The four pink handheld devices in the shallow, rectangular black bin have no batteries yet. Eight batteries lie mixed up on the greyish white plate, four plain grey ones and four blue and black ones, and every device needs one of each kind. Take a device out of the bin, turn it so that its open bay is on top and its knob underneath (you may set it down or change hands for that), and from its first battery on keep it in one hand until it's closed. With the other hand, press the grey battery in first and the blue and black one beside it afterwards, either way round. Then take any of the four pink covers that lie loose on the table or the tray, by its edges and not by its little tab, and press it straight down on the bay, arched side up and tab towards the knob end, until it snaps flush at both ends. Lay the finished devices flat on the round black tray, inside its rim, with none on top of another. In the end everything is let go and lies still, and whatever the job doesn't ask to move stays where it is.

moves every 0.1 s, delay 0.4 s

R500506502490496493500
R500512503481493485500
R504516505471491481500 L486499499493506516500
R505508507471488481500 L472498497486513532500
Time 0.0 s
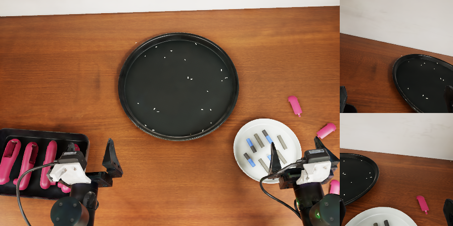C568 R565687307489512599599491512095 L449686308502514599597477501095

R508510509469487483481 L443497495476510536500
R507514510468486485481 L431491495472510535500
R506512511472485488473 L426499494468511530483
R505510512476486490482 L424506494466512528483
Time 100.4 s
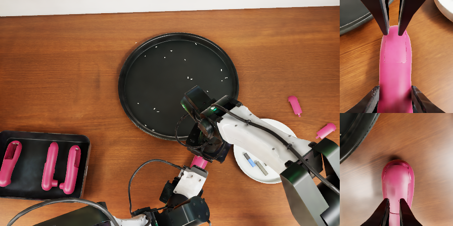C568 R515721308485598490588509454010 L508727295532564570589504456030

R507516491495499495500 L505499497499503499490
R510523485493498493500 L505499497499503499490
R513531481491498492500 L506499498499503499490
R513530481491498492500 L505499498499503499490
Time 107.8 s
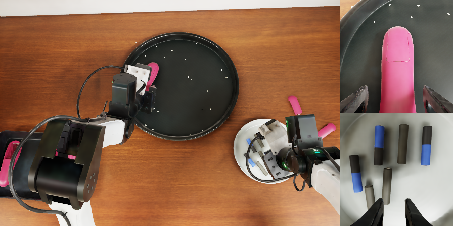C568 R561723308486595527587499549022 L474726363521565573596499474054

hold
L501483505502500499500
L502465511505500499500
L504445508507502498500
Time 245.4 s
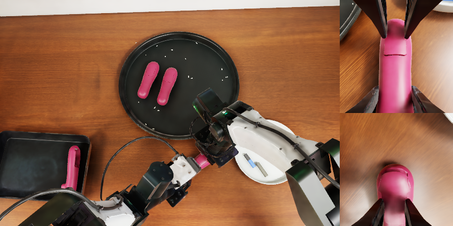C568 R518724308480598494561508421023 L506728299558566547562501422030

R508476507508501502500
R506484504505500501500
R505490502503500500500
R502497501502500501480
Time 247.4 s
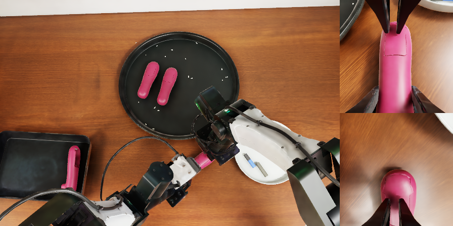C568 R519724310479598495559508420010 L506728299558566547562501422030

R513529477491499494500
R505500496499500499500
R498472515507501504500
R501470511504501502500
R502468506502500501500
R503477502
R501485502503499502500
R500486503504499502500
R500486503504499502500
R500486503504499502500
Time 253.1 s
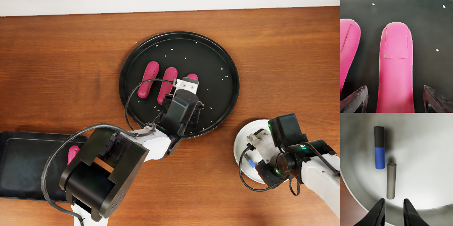C568 R558723299494599510582499557018 L504727353520567572596500474055

hold
L503481505503500498500
L506462510506500496500
L510445504506502495500
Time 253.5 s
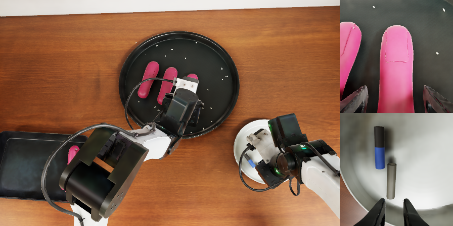C568 R558723299494599510582499557018 L504726353520566572596500474055

L512430497505504494500
L487441481499502495500
L463461467492501497500
L440478455486499500500
L430488449482498502500
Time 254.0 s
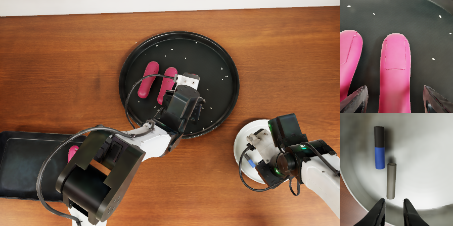C568 R558723299494599510582499557018 L505719353521566572596499473055

L431489448483499502500
L432489449485500503500
L431497447484500504494
L430503446482501505494
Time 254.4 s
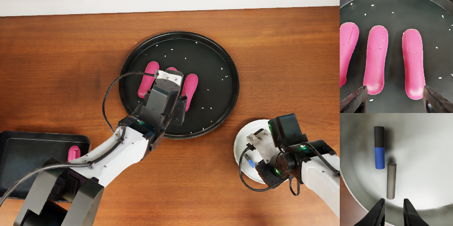C568 R558723299494599510582499557018 L488709341517577561597496477055

L429502449483500506494
L429499452485500507500
L434508450483500506495
L438518448481499505500
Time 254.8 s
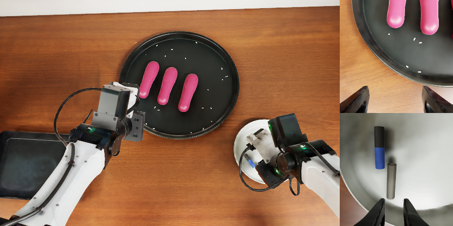C568 R558723299494599510582499557018 L461706325510590543599496486049

L452520455483499503495
L464521460485499501500
L480520472489501500500
L489519480493502501500
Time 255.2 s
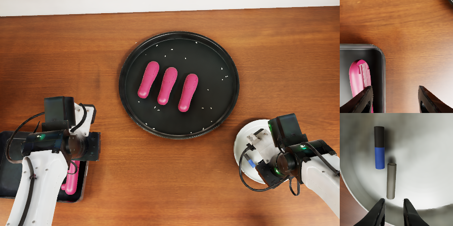C568 R558723299494599510582499557018 L436709308501597522600499498043

L497515486495503501500
L500511488496503501500
L501509489497502500500
L501508490497502500500
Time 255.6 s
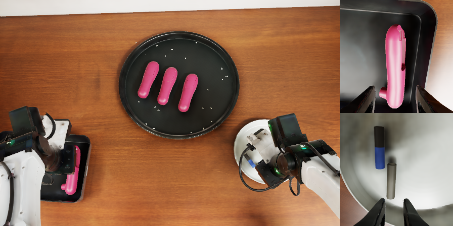C568 R558723299494599510582499557018 L426713301500599513600499502040

L502508490497501500500
L503508490497501500500
L502506492
L501502496
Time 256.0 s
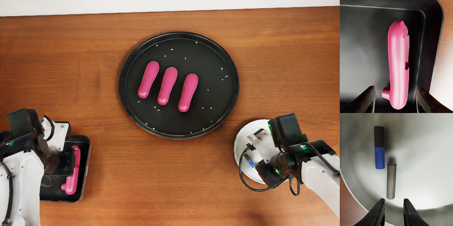C568 R558723299494599510582499557018 L425714300500599512600500500040

hold
hold
hold
hold
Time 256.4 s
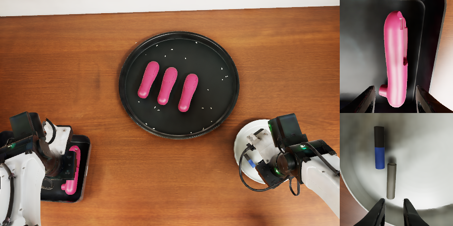C568 R558723299494599510582499557018 L426716298501600510600499500040

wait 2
R498506499498503502500
R496511498495506503500
R496516497493506502500
R497519497493505501500
R497516499495503501500
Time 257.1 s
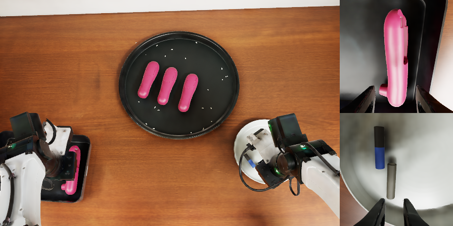C568 R558723299494599510582499557018 L426716298501600509600499500040

R498514499495501501500
R498510499496500501500
R497507500
R497504502
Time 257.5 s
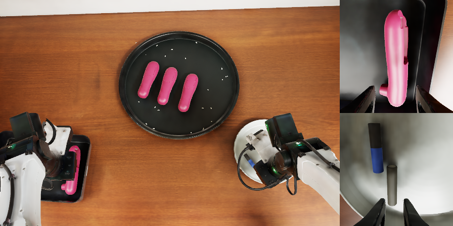C568 R558727299494600505585502552018 L426716298500600510600500500040

R497503502
R497502501
R497502501
R498502501
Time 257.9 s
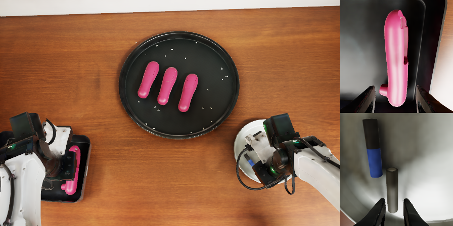C568 R558729298495600502585503552018 L426716298500600510600500500040

R498502501
R498501501
R499500502
hold
R500499502
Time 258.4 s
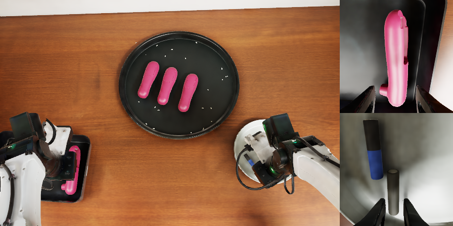C568 R558730298494600502585504552018 L426716298500600510600500500040

R500499502
R500499502
R500499502
R500499502
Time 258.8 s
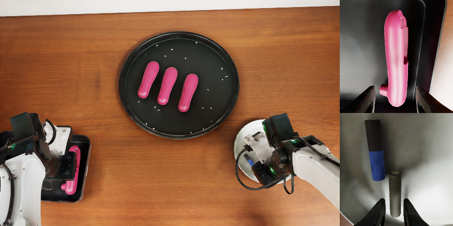C568 R557730298493600501585505552018 L426716298500600510600500500040

R500499502
R500499502
R500499502
R500499502
R500499502
R500499502
R500499502
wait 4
L501509498505501502500
L502519496510501505500
L502524496508501504500
L501525497503500502500
L500523500
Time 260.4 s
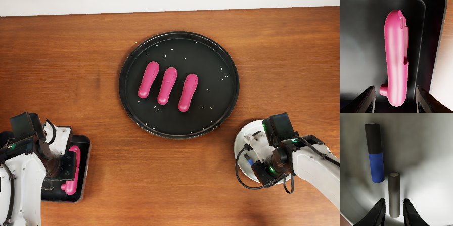C568 R557730299493600502585505552018 L426717298500599512600501500040

L500523499
L500519499
L500515500499500499500
L500510501
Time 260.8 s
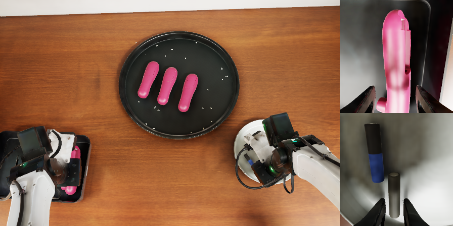C568 R557730299493600502585505552018 L426724298495598522600505500040

L500508501500500500500
L500506501
L500506499
L501505498
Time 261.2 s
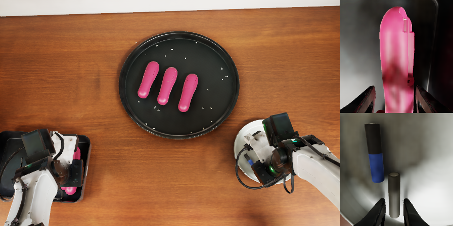C568 R557730299493600502585505552018 L425728299495597522600505500040

L501505499
L500505499
L500505499
L500504499
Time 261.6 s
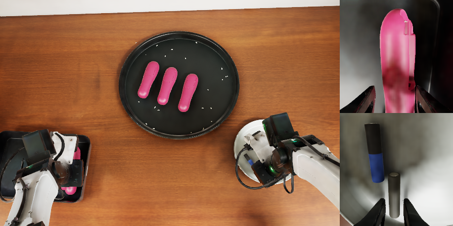C568 R557730299493600502585505552018 L425728299495597523600506500040

L501502499
hold
hold
hold
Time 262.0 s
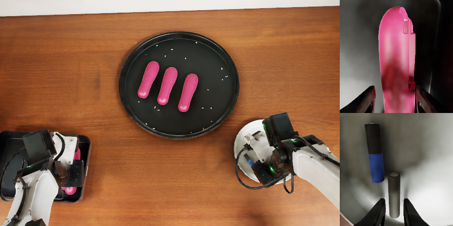C568 R557730299493600502585505552018 L425729299495597522600505500040

L500500500500500500479
L500500500500500500479
L500500500500500500490
L500500500500500500492
L500500500500500500492
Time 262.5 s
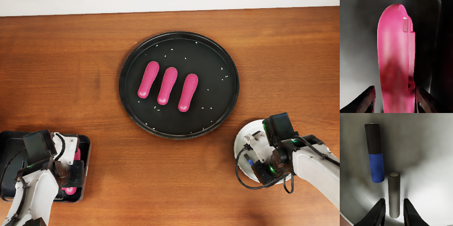C568 R557730299493600502585505552018 L425729299495598521600505500030

L500500500500500500492
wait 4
L497474509504500501490
L495448517508500502490
L503432521508501500490
L512427525508503498490
L538449513498506490490
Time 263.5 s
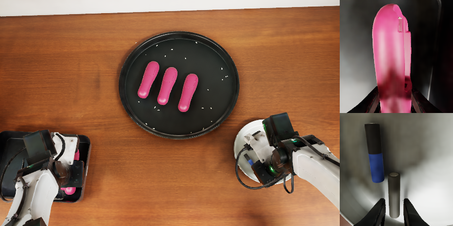C568 R557730299493600502585505552018 L426729298496598520600504500028

L557466505490509483490
L575477500486512478490
L585482498484513475490
L591483496485513473490
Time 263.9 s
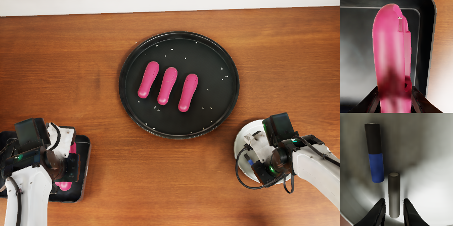C568 R557730299493600502585505552018 L430712299499599516600502495028

L594483493484513472490
L595484492484512470490
L596484492484512469490
L595485490483511467490
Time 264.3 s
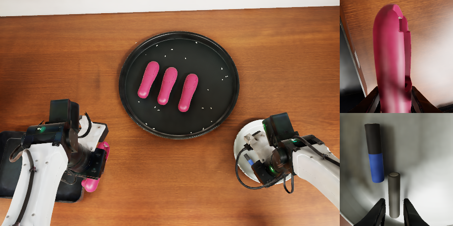C568 R557730299493600502585505552018 L455708295520598492595478478028

L595486490483512466490
L589493489484511467490
L584498487484511467490
L568507488485509471490
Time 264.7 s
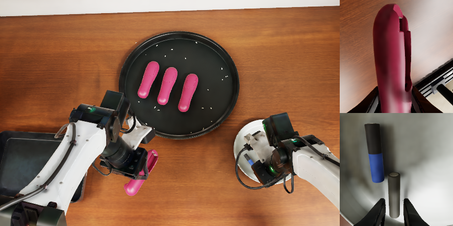C568 R557730299493600502585505552018 L483707290540586467581450468028

L555515492486507473490
L540518498490504478490
L532518501493503481490
L521512501496502486490
